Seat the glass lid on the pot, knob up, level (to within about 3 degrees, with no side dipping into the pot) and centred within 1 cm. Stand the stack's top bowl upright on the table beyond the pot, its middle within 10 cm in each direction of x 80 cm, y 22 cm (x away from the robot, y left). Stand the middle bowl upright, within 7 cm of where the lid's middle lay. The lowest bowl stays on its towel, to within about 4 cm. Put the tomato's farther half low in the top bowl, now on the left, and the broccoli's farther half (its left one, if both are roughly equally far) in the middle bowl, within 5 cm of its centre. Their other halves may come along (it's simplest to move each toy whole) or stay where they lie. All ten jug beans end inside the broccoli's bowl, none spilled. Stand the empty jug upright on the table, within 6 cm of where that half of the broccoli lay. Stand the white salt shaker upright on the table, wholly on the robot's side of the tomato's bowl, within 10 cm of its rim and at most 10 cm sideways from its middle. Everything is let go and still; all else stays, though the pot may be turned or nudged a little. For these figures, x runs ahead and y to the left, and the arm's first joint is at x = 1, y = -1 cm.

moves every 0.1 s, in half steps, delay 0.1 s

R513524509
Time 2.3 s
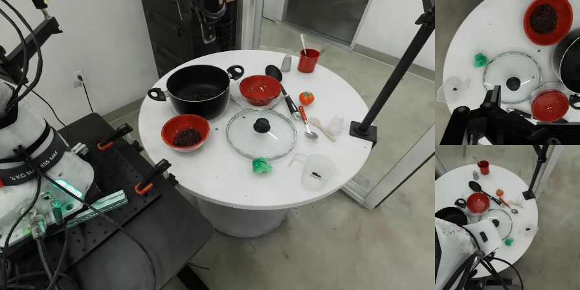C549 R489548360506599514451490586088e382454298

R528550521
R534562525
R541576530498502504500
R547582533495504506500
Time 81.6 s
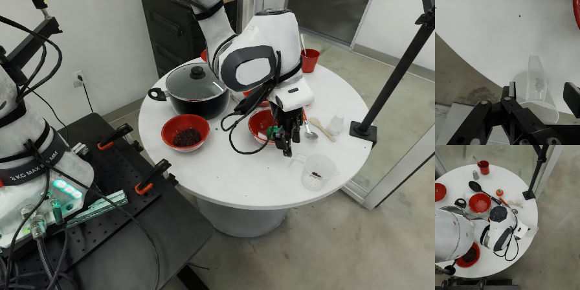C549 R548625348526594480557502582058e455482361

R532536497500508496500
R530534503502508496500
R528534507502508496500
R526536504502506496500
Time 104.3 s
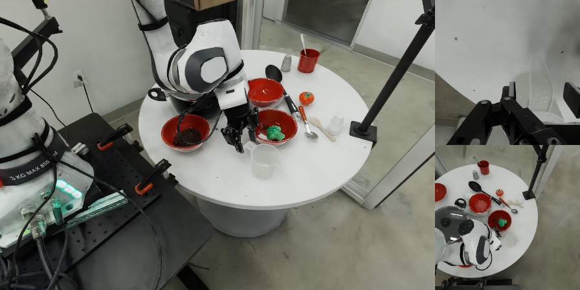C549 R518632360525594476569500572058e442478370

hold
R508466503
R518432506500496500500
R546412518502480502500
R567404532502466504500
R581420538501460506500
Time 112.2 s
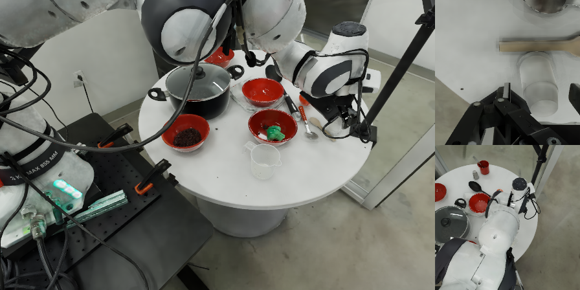C549 R599640392530595512465500594068e483528342

hold
hold
hold
hold
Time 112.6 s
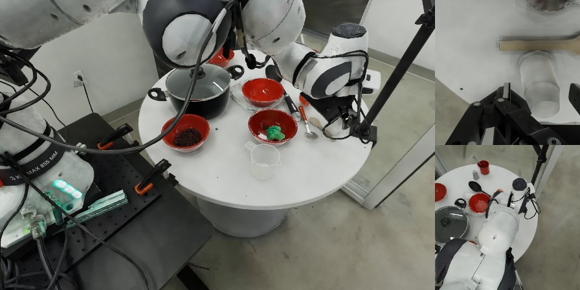C549 R599640392531594512465500594068e483529343

hold
hold
R498500500500500502460
R498500500500500502460
R498500500500500502460
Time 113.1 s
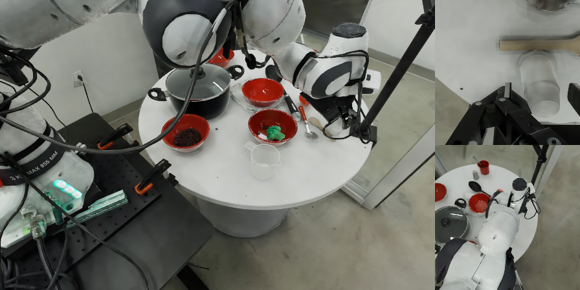C549 R599640392530595512465500594057e483529343

R498498500500500500460
R500498500500500500460
R500498500500500500460
R500498500500500500460
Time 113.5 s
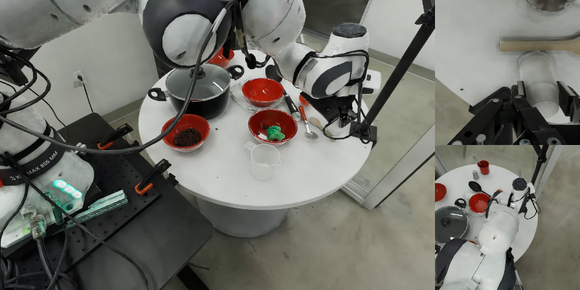C549 R599640392530595512465500594040e483529343

R500498500500500500460
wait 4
R495464514500498500490
R490430525
R474394544500494500490
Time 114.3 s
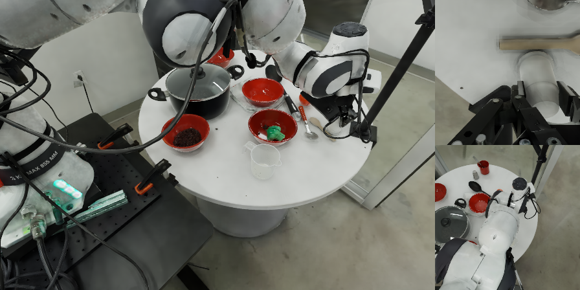C549 R600637394531594512464500593040e482526343

R453372556498490502490
R423374567497488506490
R399384571497488506490
R390412562497490508490
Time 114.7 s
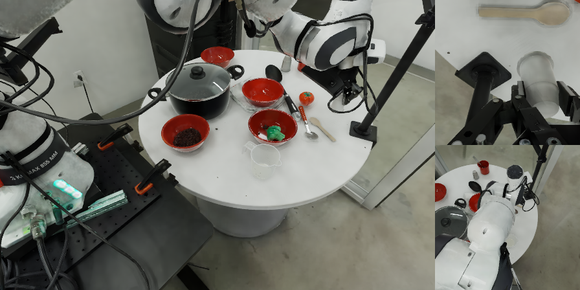C549 R596619406532594515458500591040e480514346

R389438550497494506490
R394456540497496506490
R416472520
R420476521500498502490
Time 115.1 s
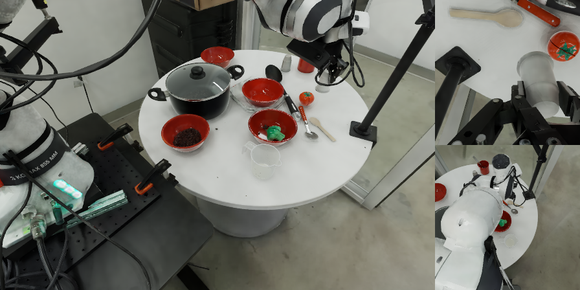C549 R583610416529595515453500588040e475500349

R419478525500498500490
R412476536500496500490
R425480529
R423480531500498498490
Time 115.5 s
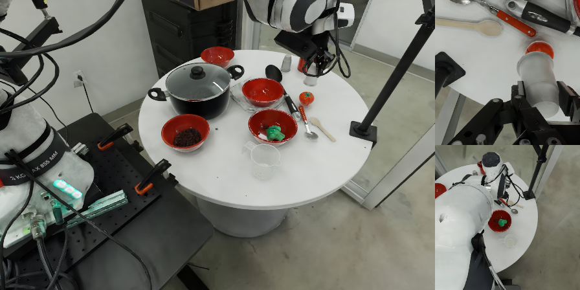C549 R574607423527595516450500587040e471494351

R421480533500498498490
R412482536500496498490
R427486525
R425486525500498496490
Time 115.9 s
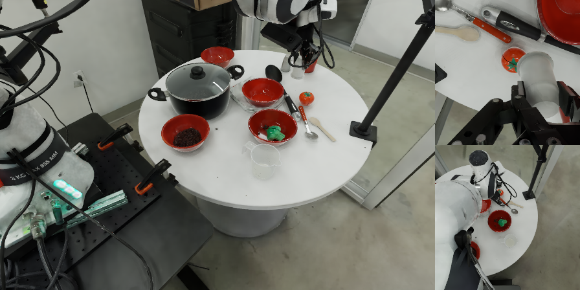C549 R564605431526595517447499585040e467490354

R423488527500498496490
R415490532498496496490
R430490522
R427492523498498496490
